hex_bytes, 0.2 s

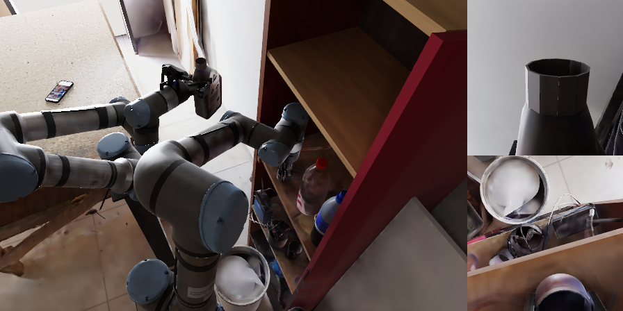R 176 978 656, 0 100 0, -5 0 100, 45. L -108 735 895, 57 22 79, 82 -3 -58, 56. Camera 1194, 0 80 60, 100 0 0

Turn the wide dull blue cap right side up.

7FF8007D37E98047FE489800800800800800800D03
